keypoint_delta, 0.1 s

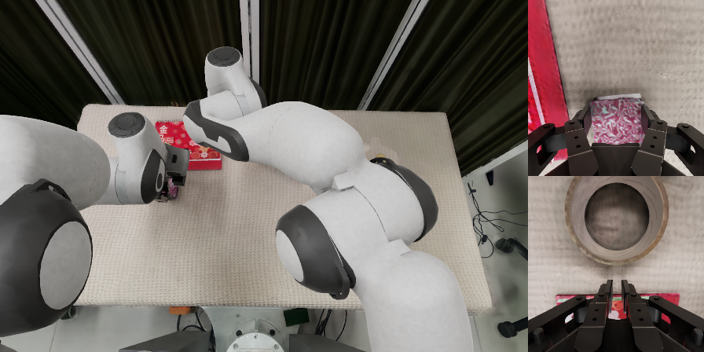R -72 837 482, -3 100 -2, 5 -2 -100, 12. L -232 854 325, 2 100 -1, -6 -1 -100, 54. Camera 878, 4 92 39, 100 -5 0

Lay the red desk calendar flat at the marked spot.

R498500503495500507497500498 L501504498497501515495500488
